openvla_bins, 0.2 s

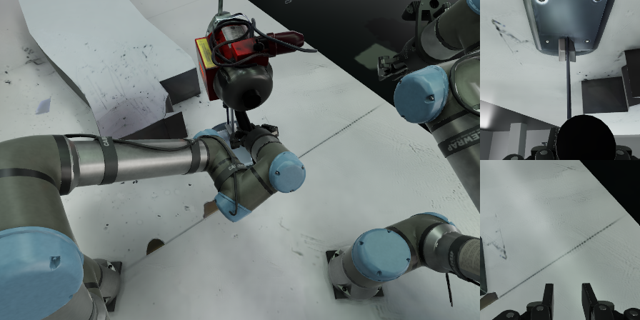R 373 -212 727, -3 7 100, 100 -3 3, 30. L 17 -90 854, -27 -37 89, -95 28 -17, 38. Camera 925, -1 -55 -84

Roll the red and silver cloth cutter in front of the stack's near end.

128 128 128 128 128 128 85 124 132 125 128 129 129 82
